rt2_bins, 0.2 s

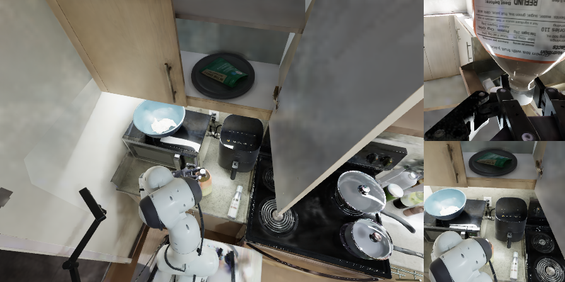R 416 28 288, 30 -93 19, 95 31 1, 30. Camera -28 -106 1320, 53 10 -84, 19 -98 0

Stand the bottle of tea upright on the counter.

0 128 128 128 128 128 128 255
